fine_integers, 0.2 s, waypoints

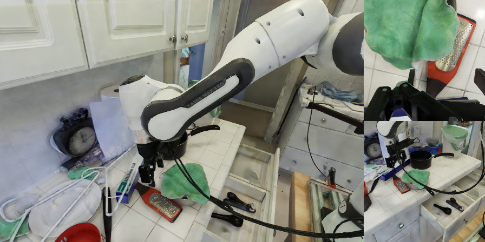R 606 190 111, -17 -6 -98, -28 96 -1, 83. Camera 347 535 598, 39 -76 -52, -87 -49 6
60631,18952,11149,4138,-29340,518,8344

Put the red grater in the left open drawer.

62529,20157,10127,4268,-29015,420,8328
